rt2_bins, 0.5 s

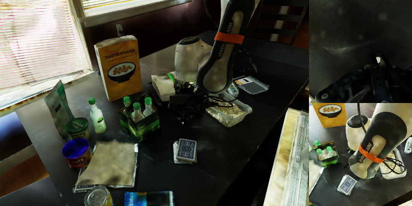R 465 -25 13, 0 1 -100, 86 50 1, 10. Camera 203 501 549, 49 -63 -60, -81 -58 -5

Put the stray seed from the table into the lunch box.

0 126 126 162 128 128 129 255
